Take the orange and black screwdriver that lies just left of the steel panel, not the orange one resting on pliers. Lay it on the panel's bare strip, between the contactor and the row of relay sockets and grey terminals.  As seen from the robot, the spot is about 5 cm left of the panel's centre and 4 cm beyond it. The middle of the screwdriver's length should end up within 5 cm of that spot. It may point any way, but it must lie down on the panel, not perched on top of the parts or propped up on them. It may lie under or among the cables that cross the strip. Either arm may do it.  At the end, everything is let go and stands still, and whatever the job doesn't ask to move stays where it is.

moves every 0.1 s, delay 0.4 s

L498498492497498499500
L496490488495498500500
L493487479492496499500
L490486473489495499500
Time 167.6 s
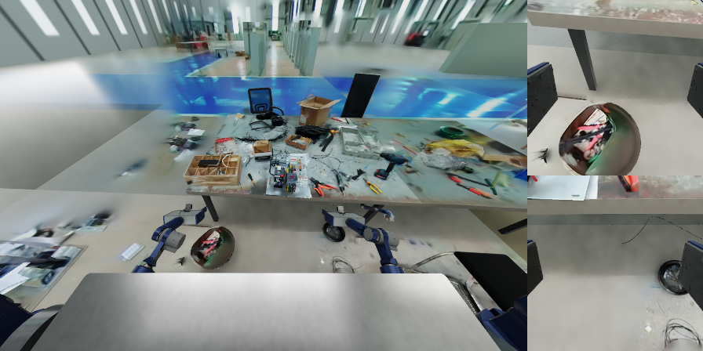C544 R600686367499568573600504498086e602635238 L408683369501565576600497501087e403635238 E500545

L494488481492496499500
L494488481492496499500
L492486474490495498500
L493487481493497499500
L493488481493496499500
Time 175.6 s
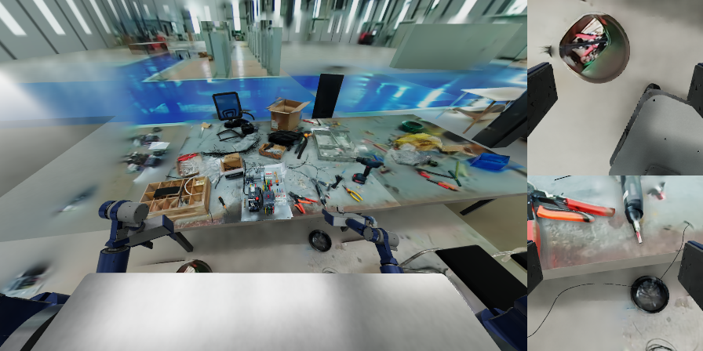C544 R600686367499568573600504498086e602635238 L392667316495599511593501538087e403633252 E500545

B519496492
B519496491
B519496491
B519496491
B519495491
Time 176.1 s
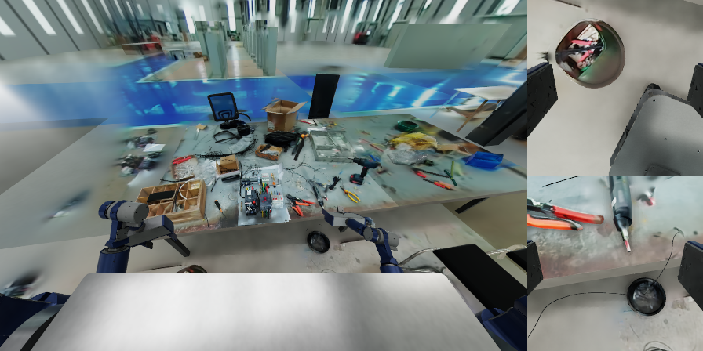C544 R600686367499568573600504498086e602635238 L392667316495599511593501538087e403633252 E500545

B519495492
B519495492
B519496491
B519496491
B519496491
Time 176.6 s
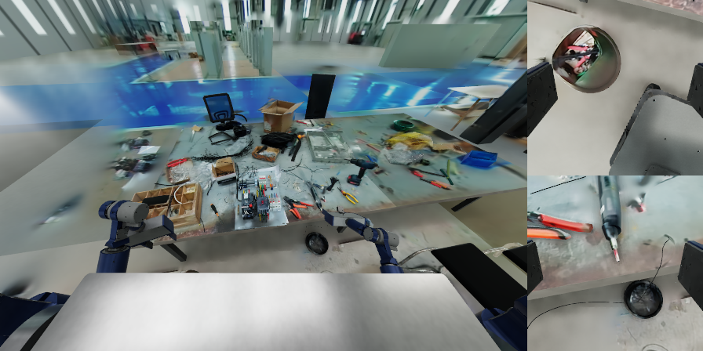C544 R600686367499568573600504498086e602635238 L392667316495599511593501538087e403633252 E500545

B519496491
B519496491
B519496491
B519496492
B519496492
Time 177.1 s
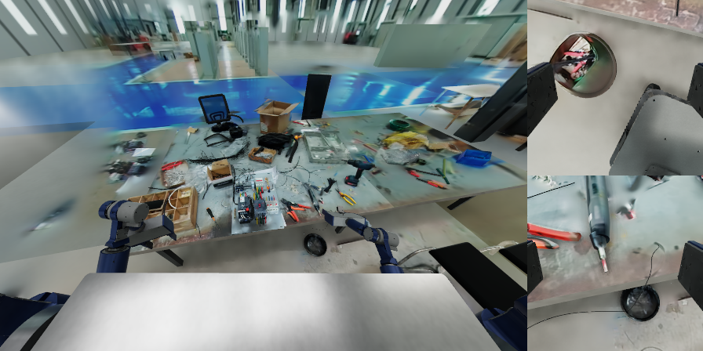C544 R600686367499568573600504498086e602635238 L392667316495599511593501538087e403633252 E500545

B519496491
B519496491
B519495491
B519495491
B520495491
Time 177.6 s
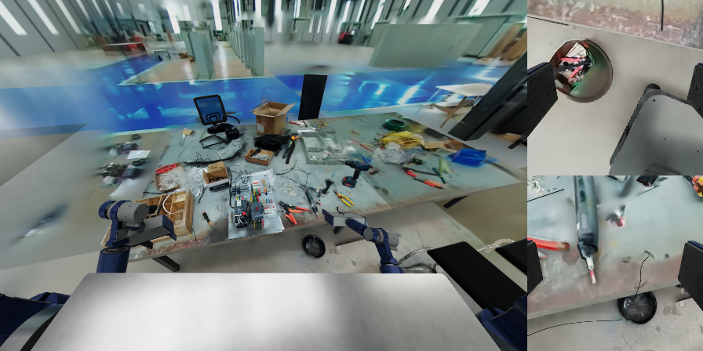C544 R600686367499568573600504498086e602635238 L392667316495599511593501538087e403633252 E500545

B520496492
B520496492
B519496491
B519496491
B519496491
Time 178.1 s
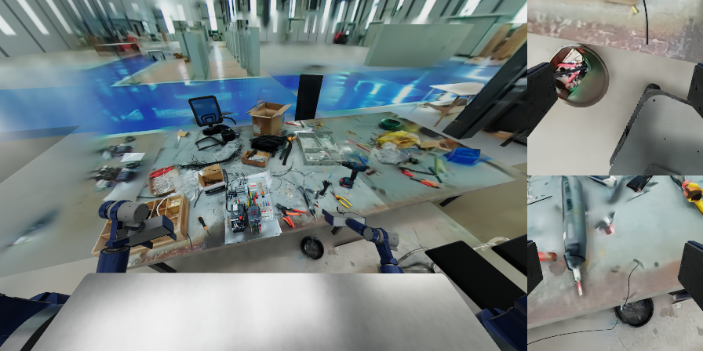C544 R600686367499568573600504498086e602635238 L392667316495599511593501538087e403633252 E500545

B519496491
B519496492
B519496492
B519496491
B519496491
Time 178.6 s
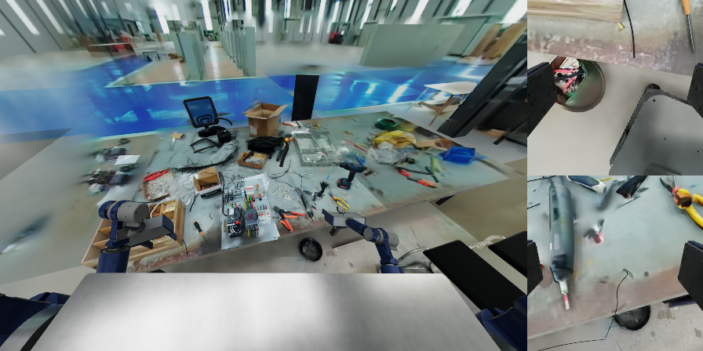C544 R600686367499568573600504498086e602635238 L392667316495599511593501538087e403633252 E500545

B519496491
B519496491
B519496491
B519496491
B519495492
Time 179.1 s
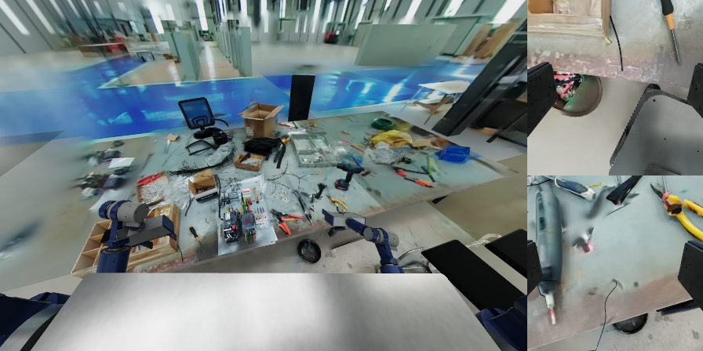C544 R600686367499568573600504498086e602635238 L392667316495599511593501538087e403633252 E500545

B519495492
B519496491
B519496491
B519496491
B519496491
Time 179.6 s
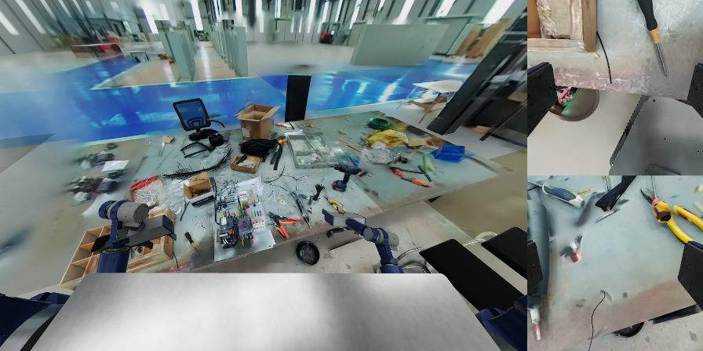C544 R600686367499568573600504498086e602635238 L392667316495599511593501538087e403633252 E500545

B519496491
B519496491
B520496491
B520496491
B520496492
